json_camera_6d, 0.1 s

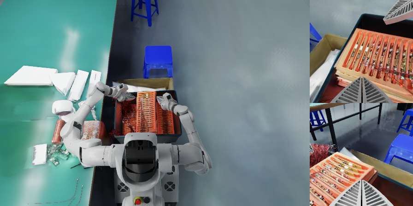R 26 -41 1452, -49 -32 81, 81 -51 29, 0. L -172 -43 1462, 60 16 79, 36 82 -44, 0. Camera 1203, 2 -48 -88
{"right": {"position": [0.026, -0.041, 1.452], "rotation": [-0.325, -0.798, -0.507, 0.810, -0.512, 0.286], "gripper": 0.000}, "left": {"position": [-0.172, -0.043, 1.462], "rotation": [0.718, -0.545, -0.432, 0.361, 0.823, -0.439], "gripper": 0.000}}

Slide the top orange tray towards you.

{"right": {"position": [0.026, -0.039, 1.453], "rotation": [-0.324, -0.800, -0.505, 0.810, -0.510, 0.289], "gripper": 0.000}, "left": {"position": [-0.171, -0.042, 1.463], "rotation": [0.718, -0.545, -0.432, 0.361, 0.823, -0.438], "gripper": 0.000}}
